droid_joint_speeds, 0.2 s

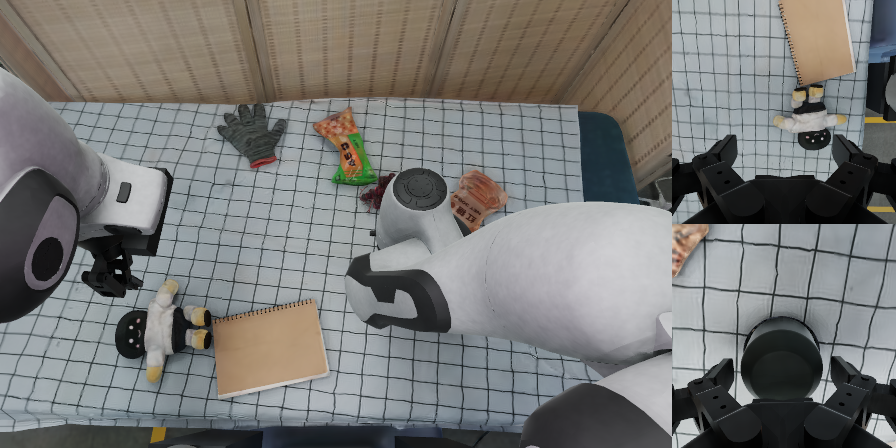R joints 6 11 10 -150 -6 160 65, 410 -118 53, 0 -1 -100, -100 -4 0, 85. L joints 0 -41 0 -153 1 112 46, 333 250 322, 1 1 -100, -100 3 -1, 85. Camera 154 -18 874, 38 1 -93, 4 -100 0

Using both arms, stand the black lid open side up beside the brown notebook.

[0.01, 0.02, -0.01, 0.02, 0.00, 0.00, 0.01, 0.47, 0.00, 0.00, 0.00, 0.00, 0.00, 0.00, 0.00, 0.00]
